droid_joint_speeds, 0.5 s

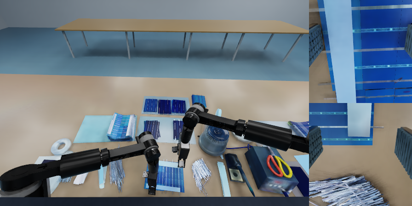R joints -24 75 -67 70 75 -30, 453 -147 77, 0 -1 -100, 99 -11 0, 64. L joints 37 100 -52 125 -73 30, 358 2 7, 4 -1 -100, 99 -13 4, 71. Torso joints 351. Base. Camera 107 -2 839, 74 0 -68, 0 -100 0

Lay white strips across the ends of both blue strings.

[0.00, 0.00, 0.00, 0.00, 0.00, 0.00, 0.22, -0.01, 0.00, 0.02, -0.04, 0.00, 0.04, 0.17, 0.000, 0.000, 0.000, 0.006]
